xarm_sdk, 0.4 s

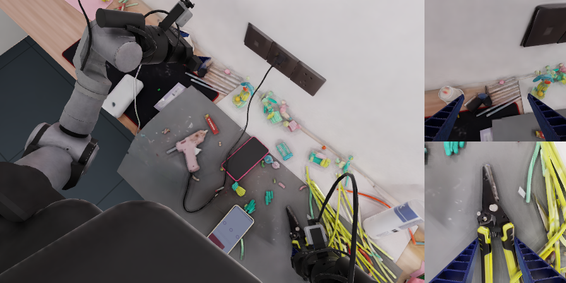R 276 -261 17, 27 27 -92, 73 -68 1, 56. L 539 313 195, 77 -22 -60, -26 -96 1, 103. Camera 158 -19 847, 25 18 -95, 59 -81 0
right.set_servo_cartesian([276.0, -260.7, 16.8, 179.1, -22.7, 47.2])
right.set_gripper_position(460)
left.set_servo_cartesian([538.5, 313.3, 194.5, 179.2, -53.1, -14.6])
left.set_gripper_position(850)

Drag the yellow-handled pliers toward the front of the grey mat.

right.set_servo_cartesian([242.5, -262.8, 37.5, 179.9, -22.3, 50.7])
right.set_gripper_position(123)
